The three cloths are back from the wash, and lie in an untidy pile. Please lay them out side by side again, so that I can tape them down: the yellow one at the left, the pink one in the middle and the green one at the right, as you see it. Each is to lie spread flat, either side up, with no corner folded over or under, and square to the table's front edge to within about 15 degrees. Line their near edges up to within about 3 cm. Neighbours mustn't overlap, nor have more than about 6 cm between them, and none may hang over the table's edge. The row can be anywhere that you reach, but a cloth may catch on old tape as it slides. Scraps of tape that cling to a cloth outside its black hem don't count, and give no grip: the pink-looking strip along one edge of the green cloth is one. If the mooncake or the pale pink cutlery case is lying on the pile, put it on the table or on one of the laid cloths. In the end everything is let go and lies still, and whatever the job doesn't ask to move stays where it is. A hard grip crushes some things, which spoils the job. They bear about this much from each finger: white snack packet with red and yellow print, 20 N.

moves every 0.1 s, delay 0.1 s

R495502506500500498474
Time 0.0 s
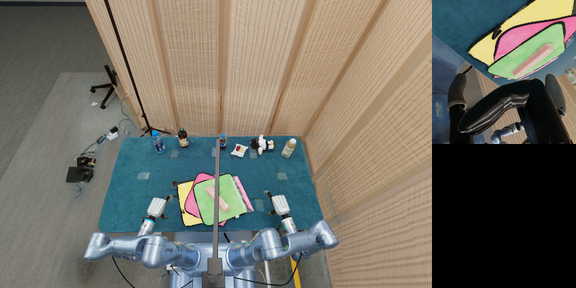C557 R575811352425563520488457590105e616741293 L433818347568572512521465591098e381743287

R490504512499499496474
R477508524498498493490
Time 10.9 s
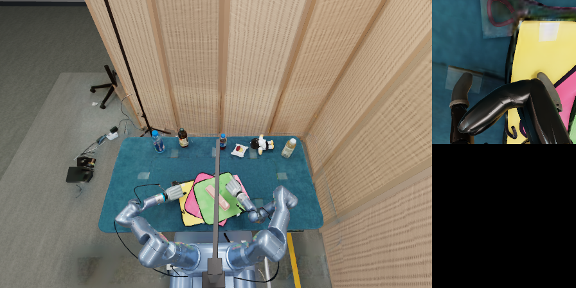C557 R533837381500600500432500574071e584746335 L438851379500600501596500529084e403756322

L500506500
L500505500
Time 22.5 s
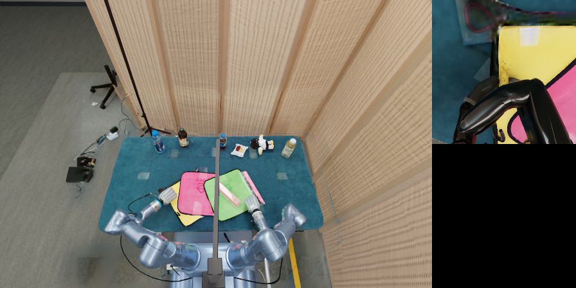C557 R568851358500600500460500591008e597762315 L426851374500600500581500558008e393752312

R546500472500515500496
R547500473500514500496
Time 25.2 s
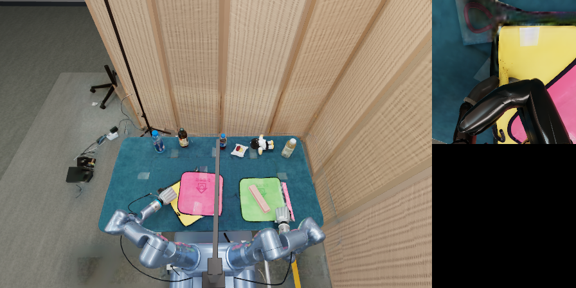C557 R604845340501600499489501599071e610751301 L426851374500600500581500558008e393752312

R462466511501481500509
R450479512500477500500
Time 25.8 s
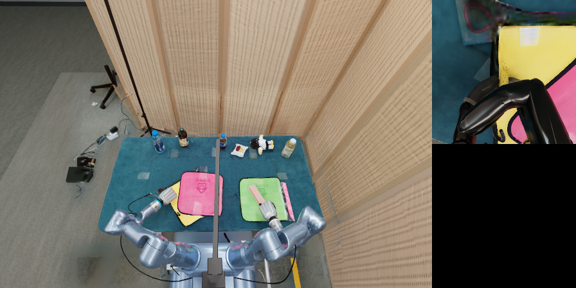C557 R575835346501600500445501584076e607745312 L426851374500600500581500558008e393752312

R438499512500474501500
R438499513500474500500
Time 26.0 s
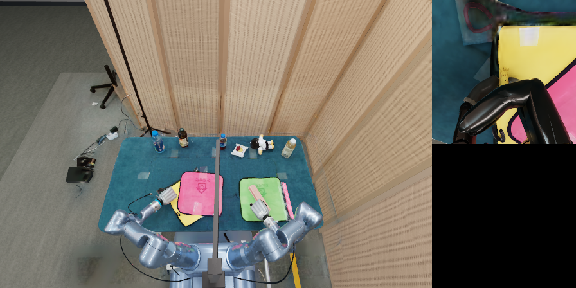C557 R566835348500600500434500575076e605744317 L426851374500600500581500558008e393752312

R438499512500475501500
R437499512500475501500
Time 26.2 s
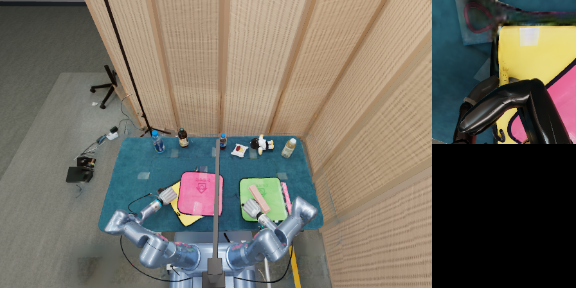C557 R551835351500600500420500560076e599743324 L426851374500600500581500558008e393752312

R438499512500474500500
R438498512501474500500
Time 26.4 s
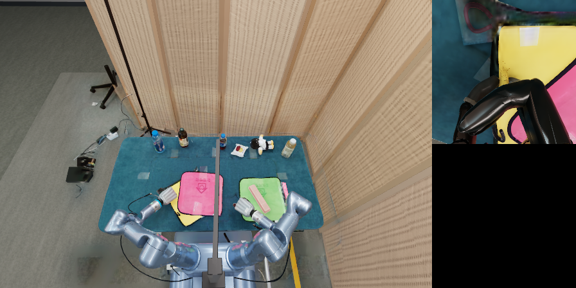C557 R539835353500600499411500545076e593741330 L426851374500600500581500558008e393752312

R440505512501474500500
R442511511501474500500
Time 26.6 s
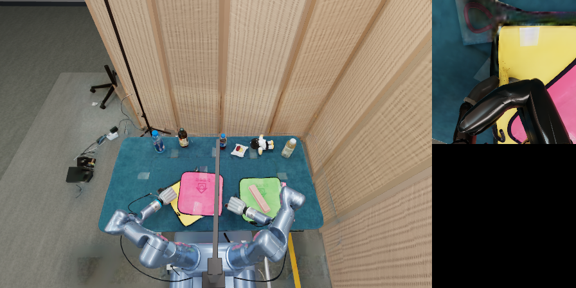C557 R530835354500600499406500533076e588739335 L426851374500600500581500558008e393752312

R458523509501478500500
R473531506501483500500
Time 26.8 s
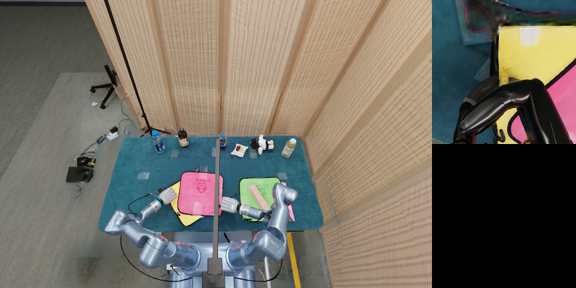C557 R519838356499600499401499517076e581740338 L426851374500600500581500558008e393752312

R488530502501490499500
R494521500502496500500
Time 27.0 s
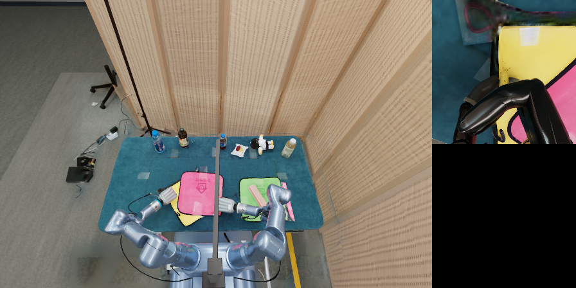C557 R515846357500600499400500506076e576746339 L426851374500600500581500558008e393752312

R498513499
R499508498
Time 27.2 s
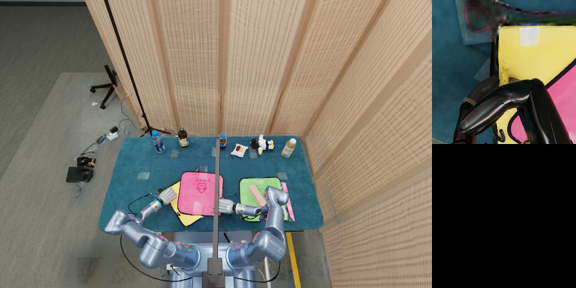C557 R515848357500600500400500506076e575748339 L426851374500600500581500558008e393752312

R498502498
R498500498
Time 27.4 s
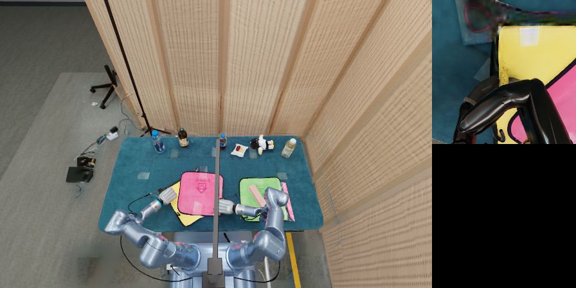C557 R515849357499600500400499506076e575750338 L426851374500600500581500558008e393752312

R499500499
hold
hold
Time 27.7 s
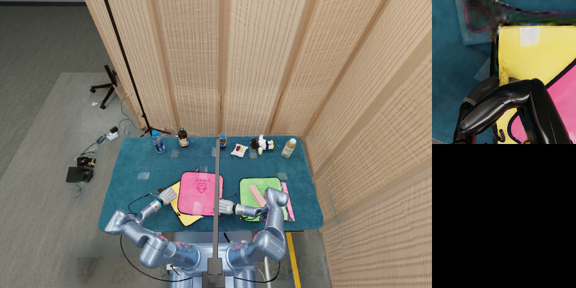C557 R514849357499600500400499506076e575750338 L426851374500600500581500558008e393752312

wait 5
R498501498500500499500
R497503496
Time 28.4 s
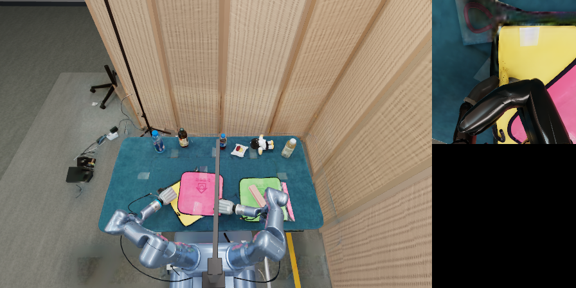C557 R514849357500600500400499505076e575750338 L426851374500600500581500558008e393752312

R497502496
R498503499
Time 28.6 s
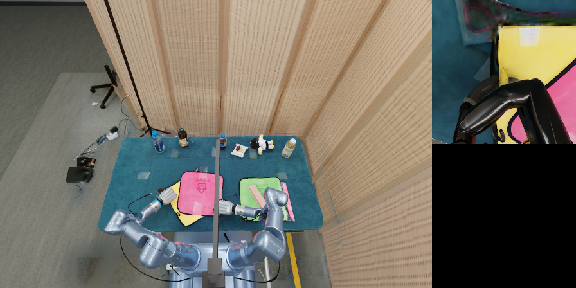C557 R514850356500600500400500505076e575750338 L426851374500600500581500558008e393752312

R499505500
R500505500
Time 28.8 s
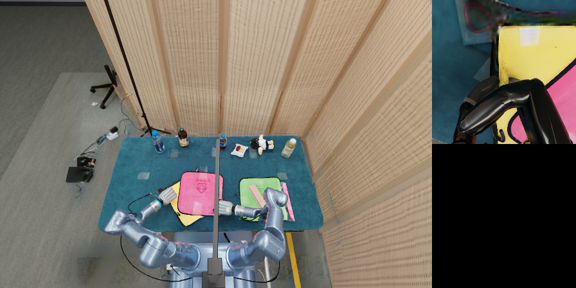C557 R513851356500600500400500505076e574751338 L426851374500600500581500558008e393752312

R501506500
R501506500
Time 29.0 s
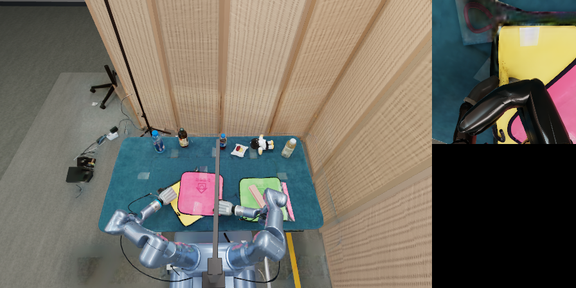C557 R513851356500600500400500505076e574752338 L426851374500600500581500558008e393752312

R500500500
R500500500500500500500
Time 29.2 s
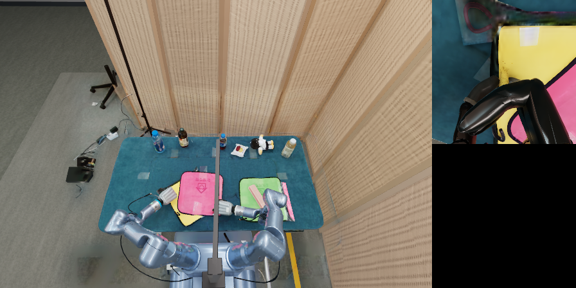C557 R513852356499600501400499505076e574752337 L426851374500600500581500558008e393752312

hold
hold
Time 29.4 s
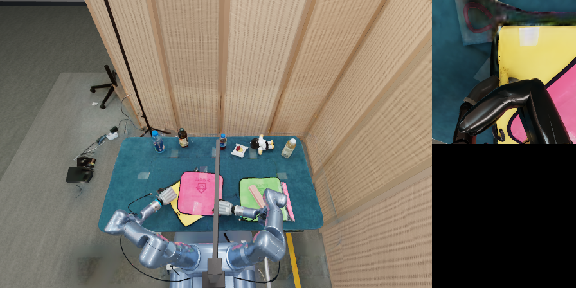C557 R513852356499600501400499505076e574752337 L426851374500600500581500558008e393752312

hold
R501502500500500500460
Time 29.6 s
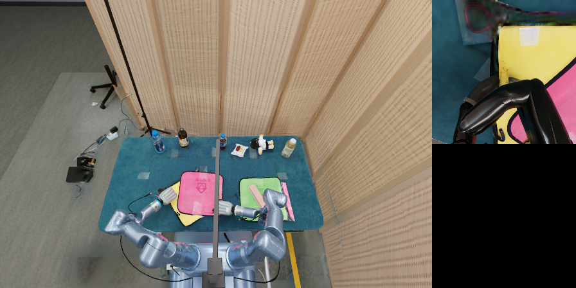C557 R513852356499600501400499505076e574753337 L426851374500600500581500558008e393752312

R501503500500500500460
R501504500500500499460
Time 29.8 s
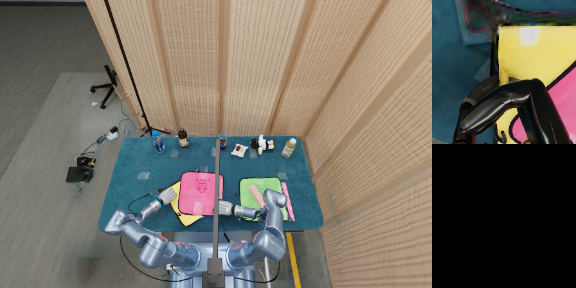C557 R513852356499600501400499505039e574753337 L426851374500600500581500558008e393752312

R500503500500500500464
R500504500500500500473
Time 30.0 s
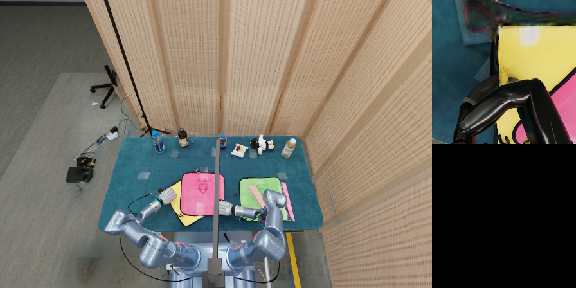C557 R513853356499600501400499505008e574753337 L426851374500600500581500558008e393752312

R499504500
R499504500
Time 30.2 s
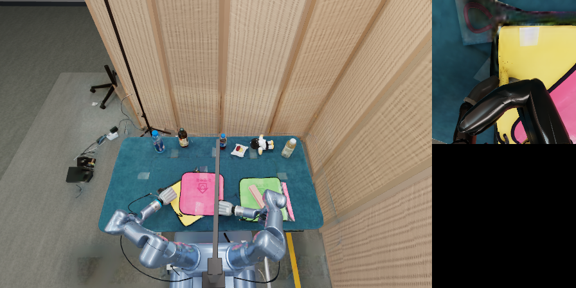C557 R513853356499600501400499505008e574754337 L426851374500600500581500558008e393752312

R499504500
R500504499
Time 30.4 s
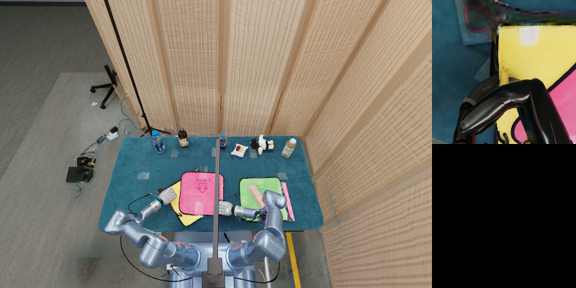C557 R513854357499600501400499505008e574755337 L426851374500600500581500558008e393752312

R500504499
R501501498
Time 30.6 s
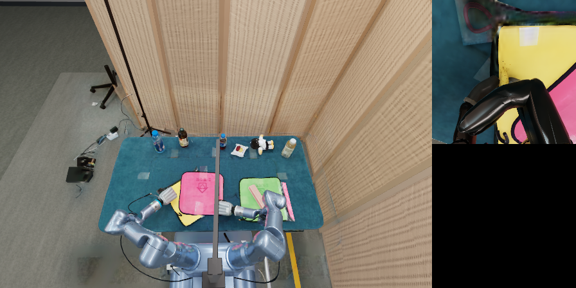C557 R513854357498600501400498505008e574755336 L426851374500600500581500558008e393752312

R501497498
R501494498
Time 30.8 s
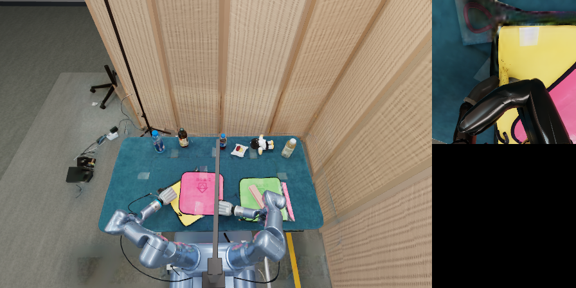C557 R513854356499600501400499505008e574755337 L426851374500600500581500558008e393752312

R500492500
R499494501
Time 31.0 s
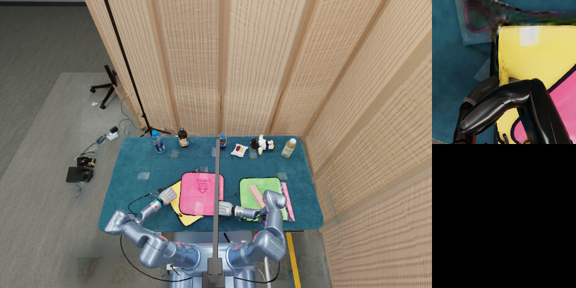C557 R513853356499600500400499505008e574753337 L426851374500600500581500558008e393752312

R499496502
R499498501
